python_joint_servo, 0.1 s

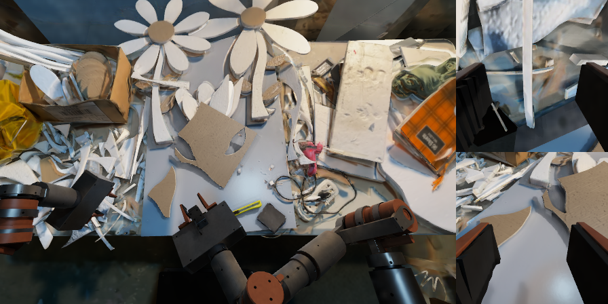R joints -14 83 30 -114 31 99 60, 537 11 191, 68 47 -56, 57 -82 0, 43. L joints -145 -64 139 -117 -70 120 -146, 541 291 90, -1 -2 -100, 87 -49 1, 54. Torso joints 371. Base. Camera 500 -73 783, 29 -1 -96, 2 -100 1
right.servo_j([-0.247, 1.454, 0.521, -1.997, 0.545, 1.726, 1.050])
right.gripper.move(0.043)
left.servo_j([-2.526, -1.112, 2.421, -2.040, -1.213, 2.091, -2.542])
left.gripper.move(0.054)
torso.move(0.371)
base.move(0.000, 0.000, 0.000)

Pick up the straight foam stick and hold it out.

right.gripper.move(0.042)
left.servo_j([-2.521, -1.108, 2.428, -2.047, -1.221, 2.085, -2.554])
left.gripper.move(0.053)
base.move(0.000, 0.000, 0.001)
